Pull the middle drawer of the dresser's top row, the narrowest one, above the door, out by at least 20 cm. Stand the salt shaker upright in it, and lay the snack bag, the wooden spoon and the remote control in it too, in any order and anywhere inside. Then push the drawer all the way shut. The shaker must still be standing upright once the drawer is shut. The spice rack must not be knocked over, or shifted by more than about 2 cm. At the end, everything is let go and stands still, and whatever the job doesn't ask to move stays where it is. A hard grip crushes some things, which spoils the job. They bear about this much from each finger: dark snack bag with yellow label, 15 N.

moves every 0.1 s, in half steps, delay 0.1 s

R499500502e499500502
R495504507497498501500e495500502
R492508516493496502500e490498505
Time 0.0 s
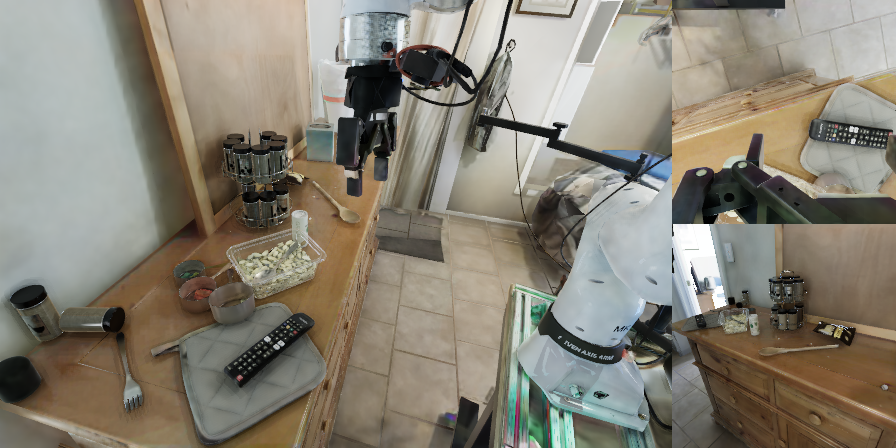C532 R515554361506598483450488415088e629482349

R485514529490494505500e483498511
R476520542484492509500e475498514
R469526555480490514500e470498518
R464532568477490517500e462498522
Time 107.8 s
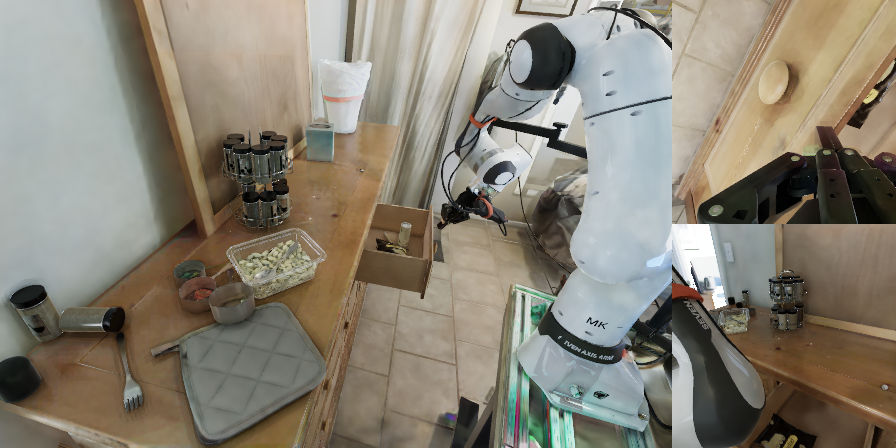C532 R599650490450586514415456471000e606505409

R504538450509498538500
R500542460509498533500
R493558463507498533500
R483572470508498531500
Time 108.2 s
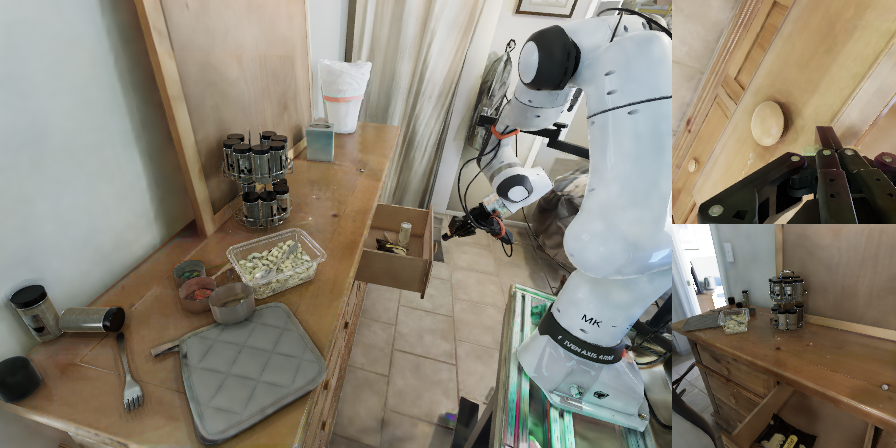C532 R601655481437576517424444468000e612506412

R482558485506500524500
R470558495503500520500
R459552506504500518500
R438540524503500514500
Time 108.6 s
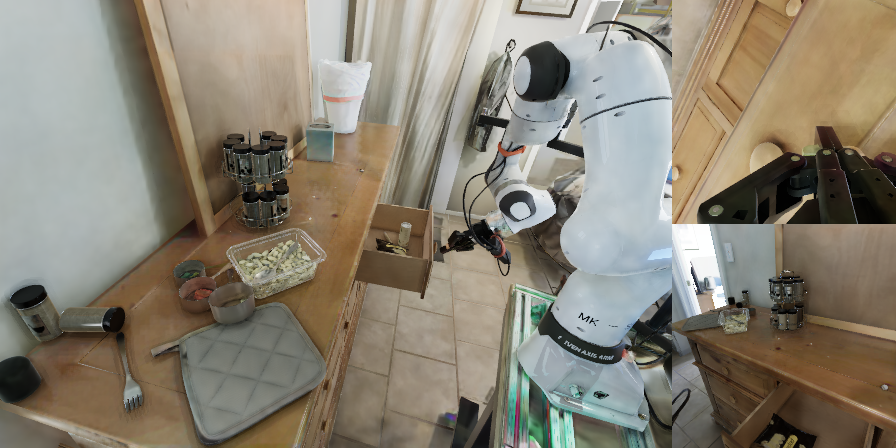C532 R598663475430569519430437467000e614512418

R425534536502500511500
R413522544501498509500
R405516548502498505500
R417514544
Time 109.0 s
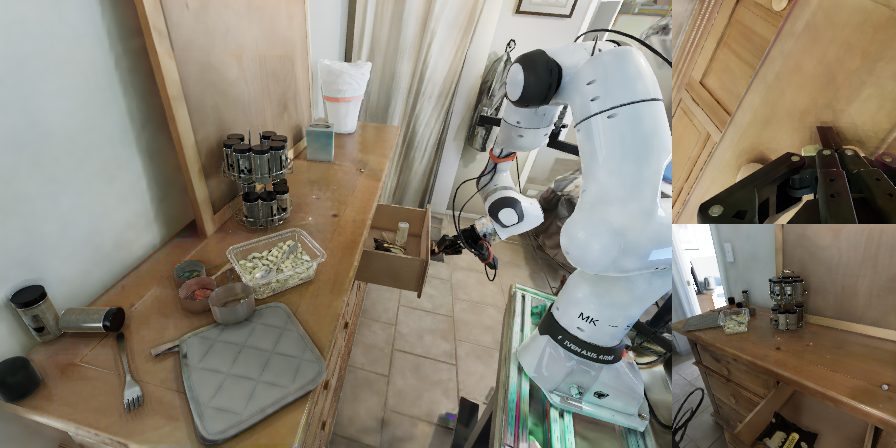C532 R587667476427565520432435466000e611516420

R410512545
R406512546
R408512545
R401512546
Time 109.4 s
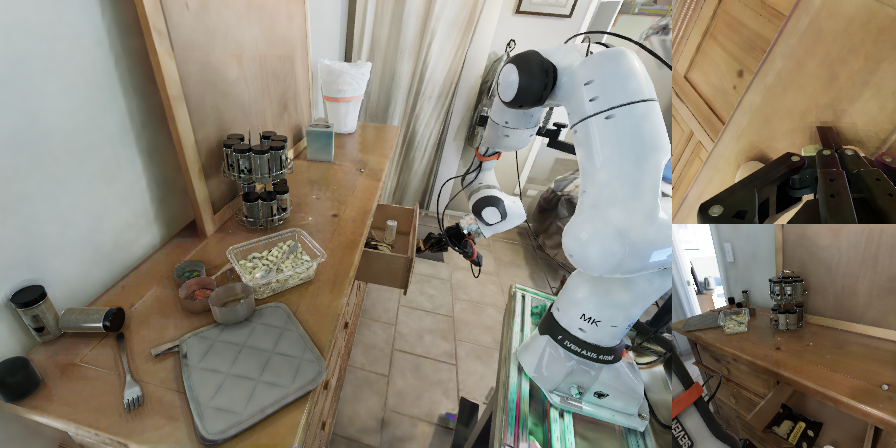C532 R577667479427565520432436464000e607517420

R396512549496502505500
R401512548496502505500
R396512549496502505500
R394512550496504505500
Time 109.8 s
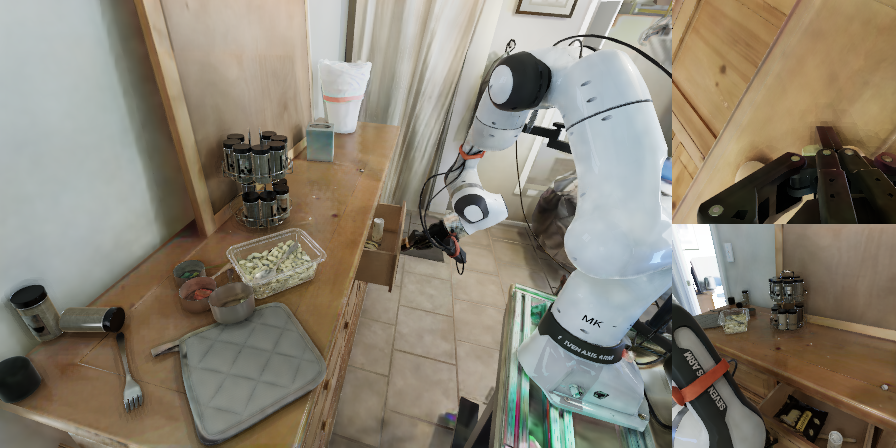C532 R565667482427565520433436464000e602518419

R398512549497504503500
R396512551
R393514552
R405514548496502505500
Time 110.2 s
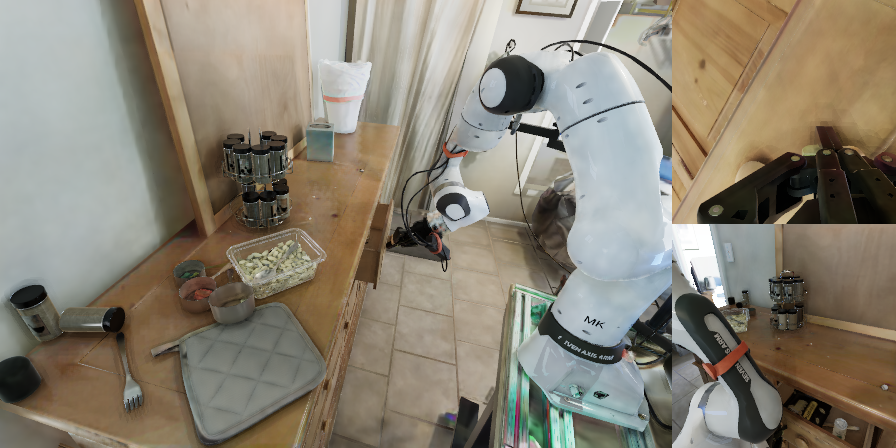C532 R551667486427566520432436464000e597520419

R410514547498502506500
R417514546498504506500
R428514544498504506500
R435514542497504503500
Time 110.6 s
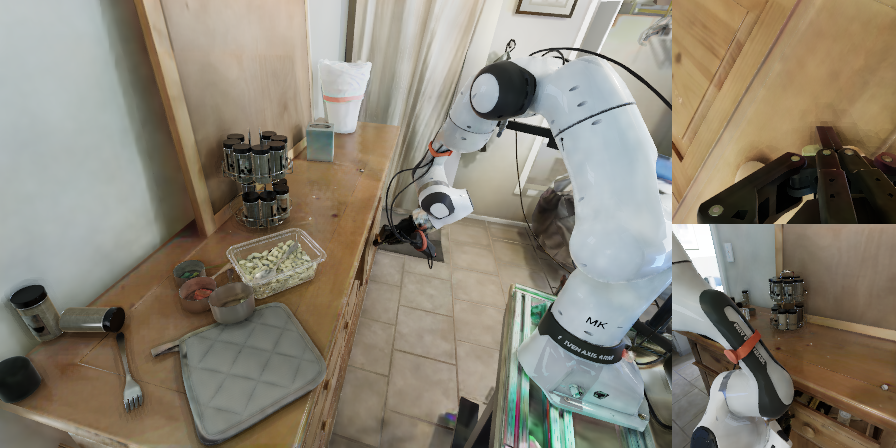C532 R541667488427565519433435464000e593523419

R442514540497504503500
R447512538497504503500
R458512533497504503500
R461512530499504504500
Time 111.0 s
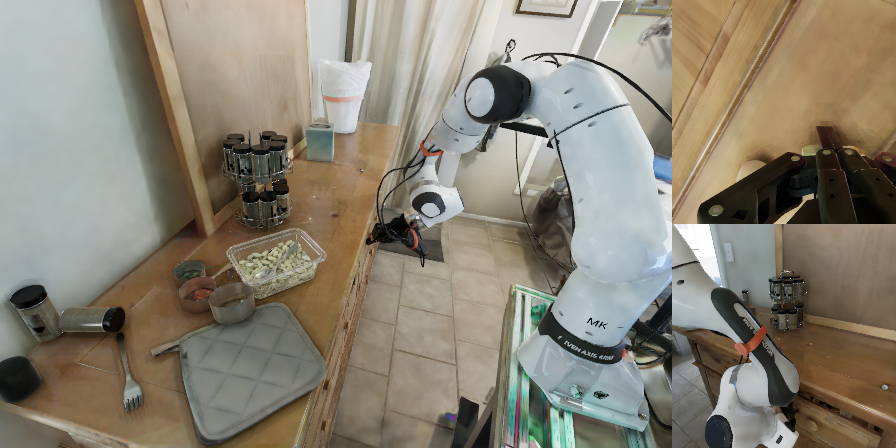C532 R536667490427566519433436464000e591524419

R463512531499504504500
R463512531498504506500
R463512529496504505500
R463512529496504505500
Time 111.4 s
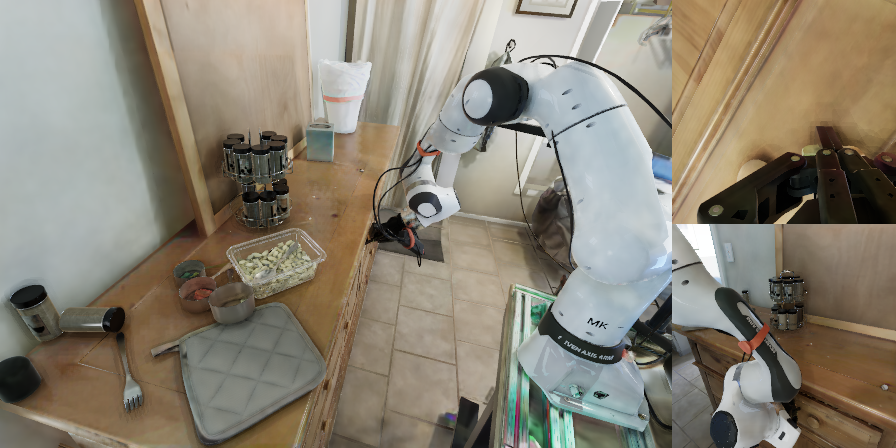C532 R533667491427565519433435464000e590525419

R462512528
R464510527
R469510527
R474510524
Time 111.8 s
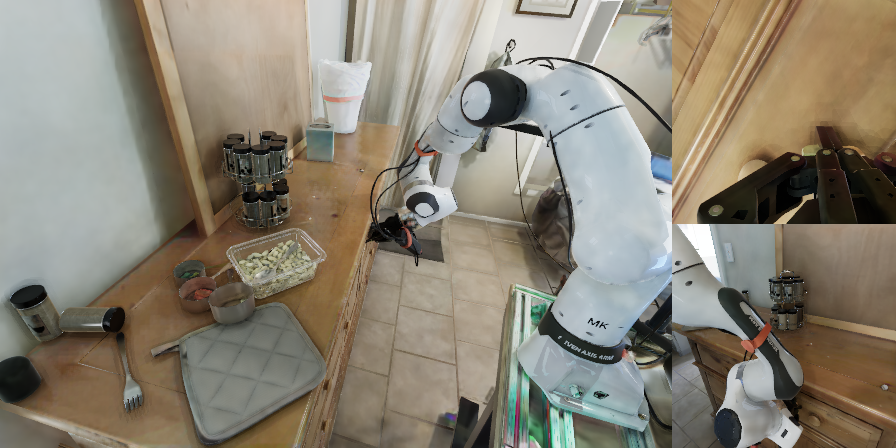C532 R532667491427565519433435464000e589526419

R476510523
R478510524
R479510522
R483506517
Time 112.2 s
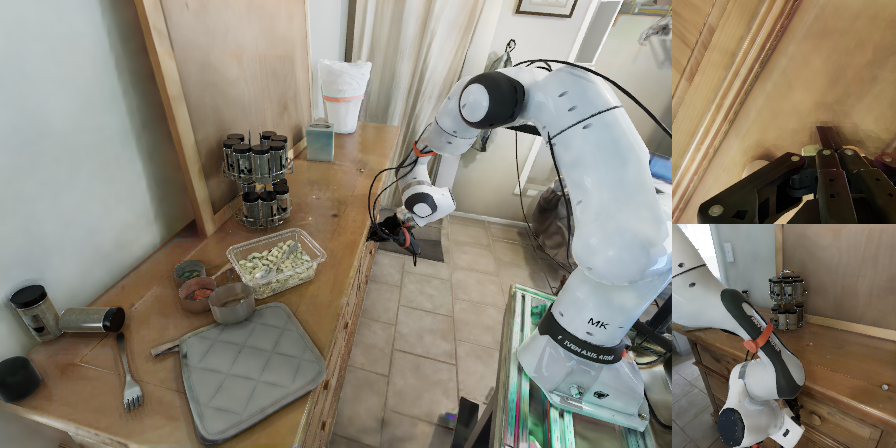C532 R531668493427565519432435466000e588527419

R482502515
R482498515
R482496513
R481496512
R495496509
R506496507
R532496499500500504516
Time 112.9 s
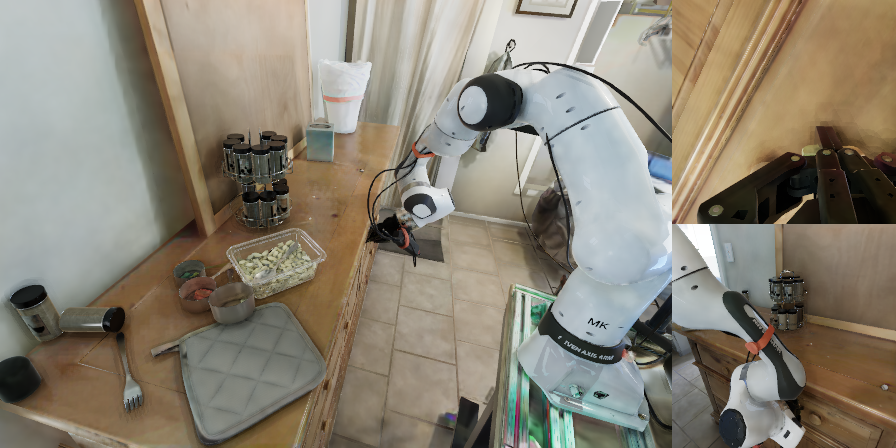C532 R531669493427566520432435466000e588528420

R551496494500500504516
R557496491500500504514
R559492486502498505540
R556486482502496505536
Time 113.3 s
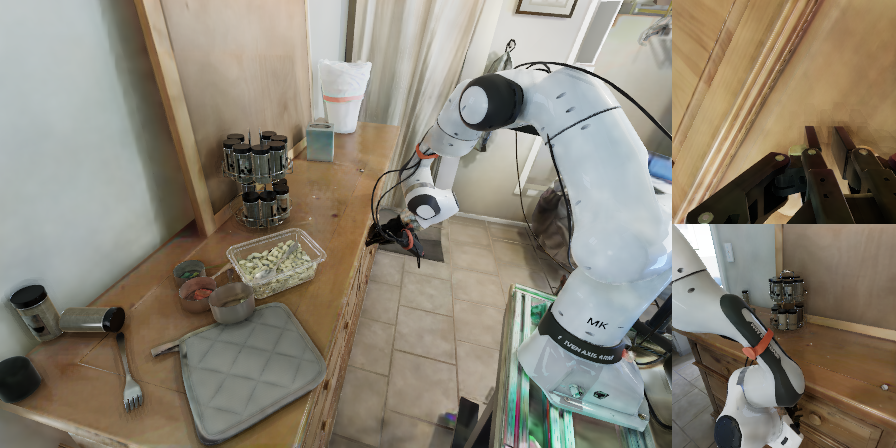C532 R537671493428566520431435468019e590528421

R549482482502496505533
R543478482502496505524
R537474482502494505515
R528474483502494505506
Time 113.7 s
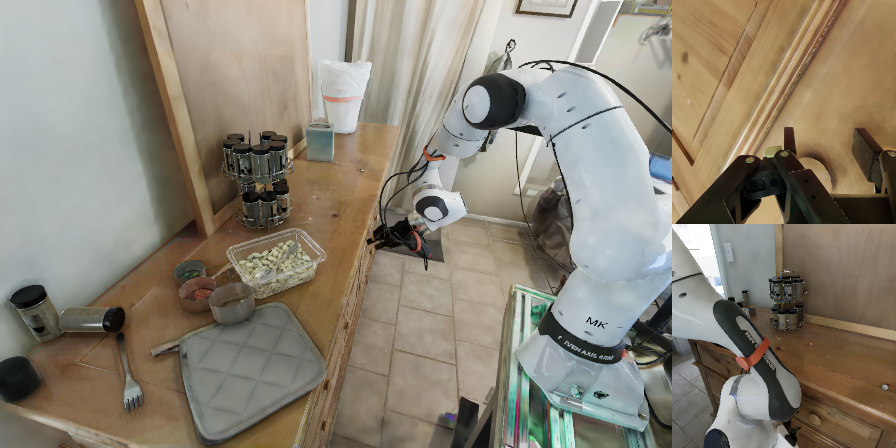C532 R542672492428566521431435468052e592527421

R526474482502494505508
R526476482502494505508
R529476481502494505508
R530478482502494505500
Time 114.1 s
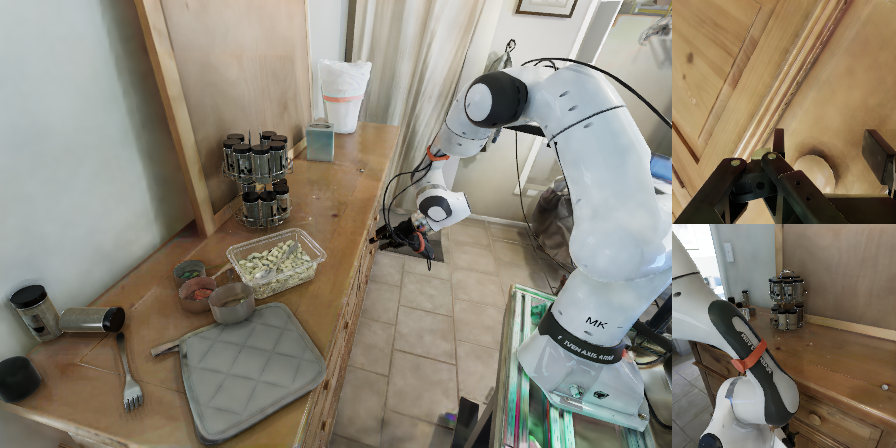C532 R544671491428566521431435468060e593526421

R527476485502494505500
R520476486502494505500
R516476487502494505500
R511476487502494505500
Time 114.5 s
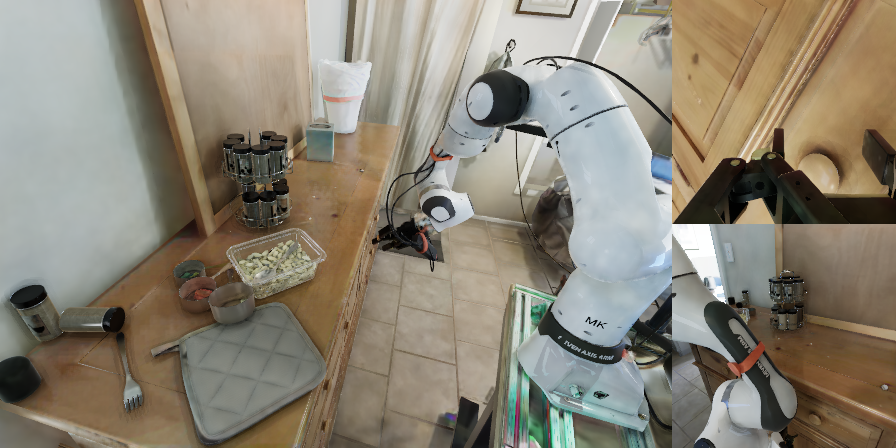C532 R546671491428566521431435468060e594526421

R511478487500494504500
R511478487500494504500
R512480490
R509484493
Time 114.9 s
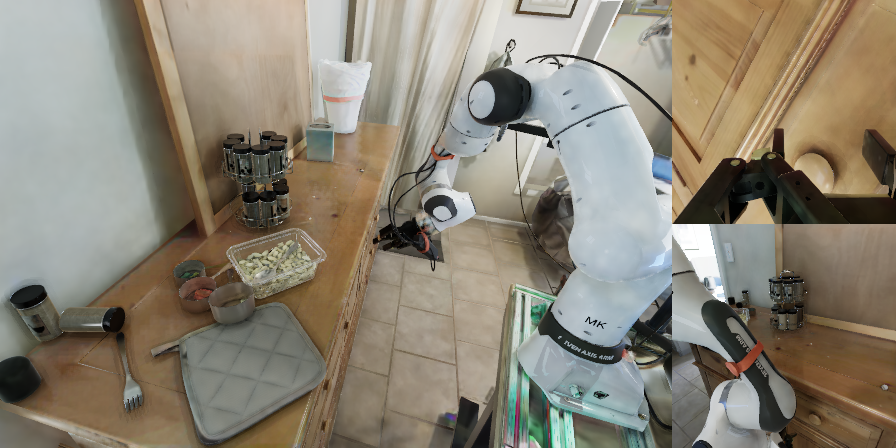C532 R547669490427565520433434466060e595525421

R506492496
hold
R496502499
R496504500
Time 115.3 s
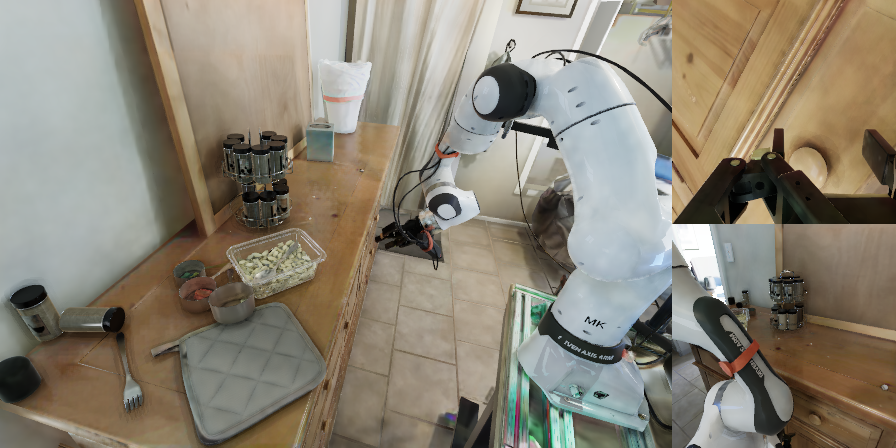C532 R548668489426564519433434466060e596523421

R496504500
R497504501
R497504501
R497504501
R497504501
R497504501
R497504501
R499504502
R499504502
R500504504
R500504504
R500504504
R500504504
R500504504
R500504504
R501504503
R501504503
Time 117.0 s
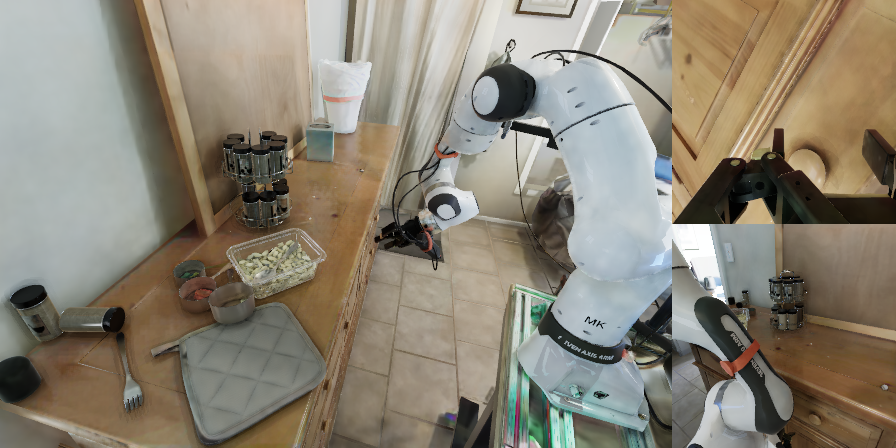C532 R548668489426564519434434466060e596523421

hold
hold
hold
hold
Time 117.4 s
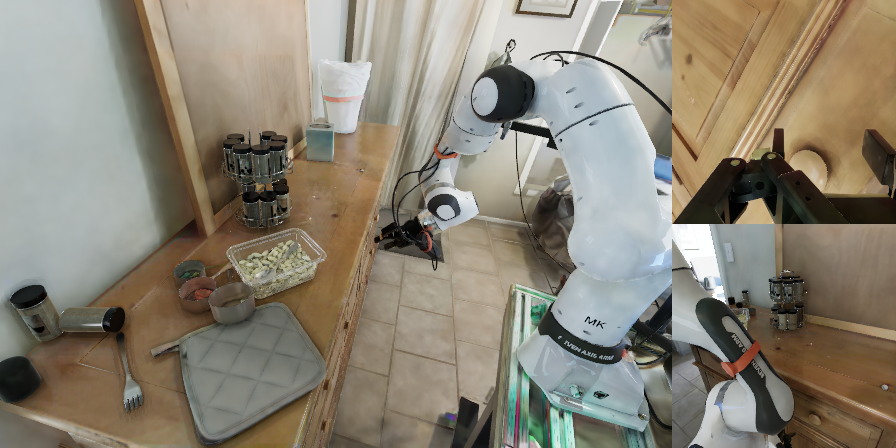C532 R548668489426564519434434466060e595524421

hold
hold
hold
hold
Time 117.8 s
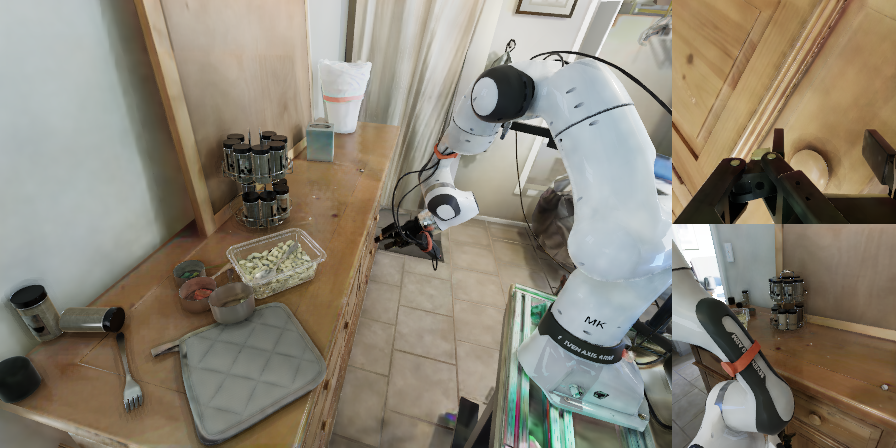C532 R548669489426565519433434466060e595524421

done
